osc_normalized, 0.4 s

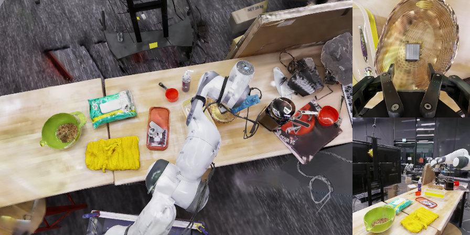R 678 -350 120, -1 1 -100, 49 -87 -1, 60. Camera 244 -139 1216, 29 3 -96, 9 -100 0

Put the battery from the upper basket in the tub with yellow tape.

[-0.008, 0.002, -0.316, 0.000, 0.000, 0.000, -0.37]
